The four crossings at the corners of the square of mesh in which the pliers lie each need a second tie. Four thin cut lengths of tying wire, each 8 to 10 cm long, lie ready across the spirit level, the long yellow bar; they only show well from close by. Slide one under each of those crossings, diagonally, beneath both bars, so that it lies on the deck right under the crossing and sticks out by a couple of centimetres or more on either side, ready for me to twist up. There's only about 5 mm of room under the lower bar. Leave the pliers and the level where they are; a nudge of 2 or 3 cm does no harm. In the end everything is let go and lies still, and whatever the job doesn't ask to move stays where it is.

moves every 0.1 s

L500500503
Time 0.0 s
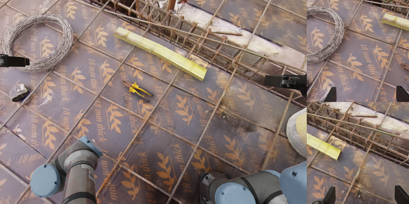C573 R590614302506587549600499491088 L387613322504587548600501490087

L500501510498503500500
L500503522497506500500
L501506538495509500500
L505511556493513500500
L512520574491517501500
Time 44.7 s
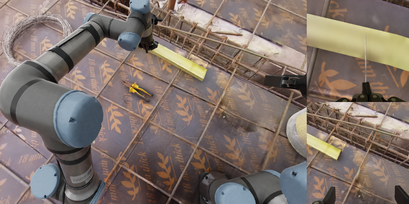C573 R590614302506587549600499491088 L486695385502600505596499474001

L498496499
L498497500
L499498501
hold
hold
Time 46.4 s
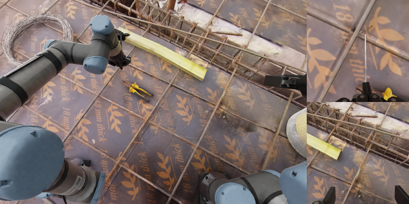C573 R590614302506587549600499491088 L451693357501600503600499497001

L437518409498485500499
L437524398498483500499
L440529390498482500499
L447533390498483500499
L456535395498484500499
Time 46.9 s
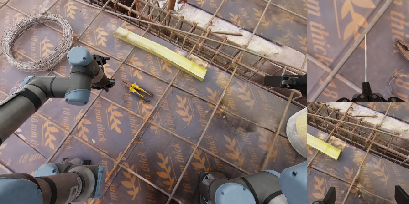C573 R590614302506587549600499491088 L432700327500600501599500514001

L466534406499486500499
L475530422499488500499
L483523443499491500499
L490515463499495500499
L494509479499497500499
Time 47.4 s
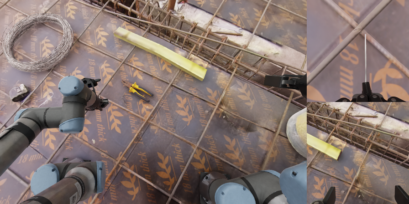C573 R590614302506587549600499491088 L424707306500600500597500525001

L497505489
L499503495
L500502497
hold
hold
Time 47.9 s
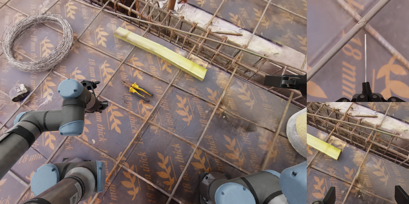C573 R590614302506587549600499491088 L424708304500600499597500526001

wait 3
L499505501
L499510502
L498516503
L498520503
L497521503
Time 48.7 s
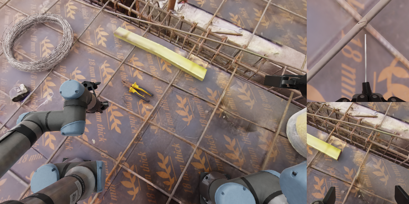C573 R590614302506587549600499491088 L424712304500600500597500526001

L498520503
L498518502
L498515502
L498510503
L498507505
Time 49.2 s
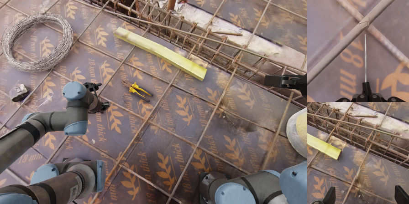C573 R590614302506587549600499491088 L423716305500600500597500526001

L497504508
L496502511
L495500515
L495500518
L494500520
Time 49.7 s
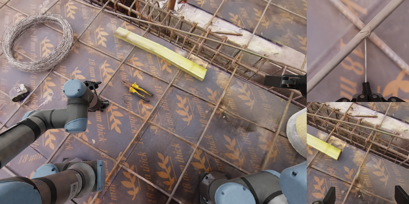C573 R590614302506587549600499491088 L422717308500600499597500526001

L494500521
L494500522
L494500522
L494499521
L495499520
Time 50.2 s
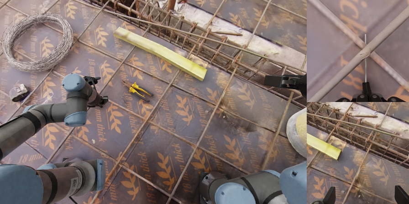C573 R590614302506587549600499491088 L421717314500600499597500526001

L495499517
L496500514
L497500511
L497500509
L498500506500501500514
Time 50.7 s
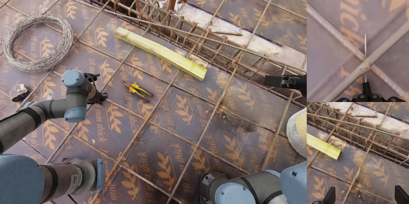C573 R590614302506587549600499491088 L420717318500600499597500526001

L498499504500501500507
L499499502500501500507
L499498502500500500507
L499495501
L499492501
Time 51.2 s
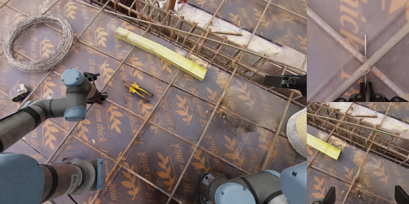C573 R590614302506587549600499491088 L419717318500600499597500525008

L500480501
L500470501
L500458501501500500508
L500449501501500500508
L500447501501500500540
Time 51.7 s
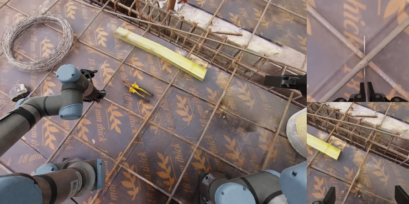C573 R590614302506587549600499491088 L419708318500600500597500525009

L500448500500500500540
L500456500500500500540
L500464500500500500540
L500475500500500500540
L500484500500500500540
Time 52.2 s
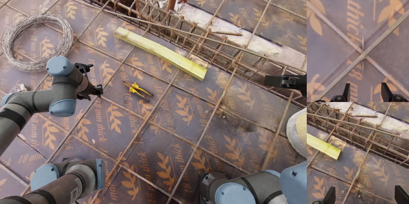C573 R590614302506587549600499491088 L419696318500600500597500525051

L500491500500500500537
L500495500500500500534
L500497501500500500528
L500498501500500500517
L500499501500500500505
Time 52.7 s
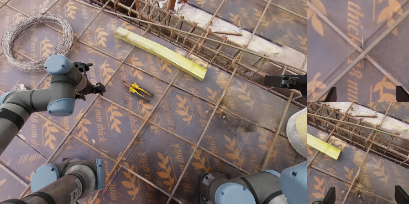C573 R590614302506587549600499491088 L419694318500600499597500525087

hold
hold
hold
hold
hold
